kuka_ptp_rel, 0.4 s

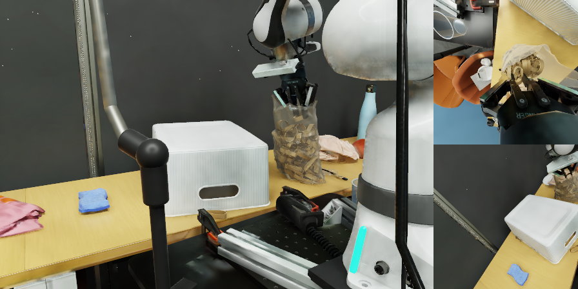R joints -21 9 -2 -127 -23 137 69, 483 -268 208, -8 -27 -96, 96 23 -14, 26. Camera -262 457 372, 84 -49 -25, -50 -86 0

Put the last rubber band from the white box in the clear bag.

PTP_REL {A1 -0.13, A2 -0.04, A3 0.17, A4 -0.02, A5 -0.03, A6 -0.06, A7 0.06}
GRIP(0.0)
